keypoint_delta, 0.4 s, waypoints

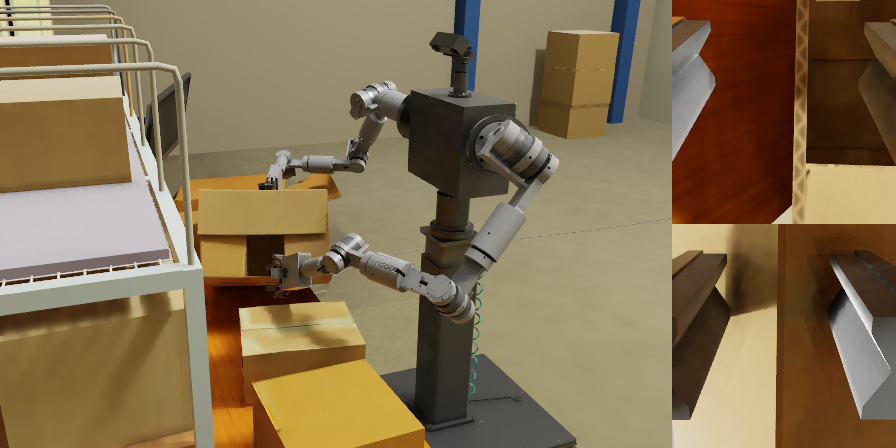R -246 740 2231, -10 28 -95, -3 96 28, 33. L -190 803 1742, -53 45 72, -4 -86 51, 47. Camera 992, 0 34 94, 100 0 0

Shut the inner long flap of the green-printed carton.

R501502499499510503499501502 L496503505500516490499482511
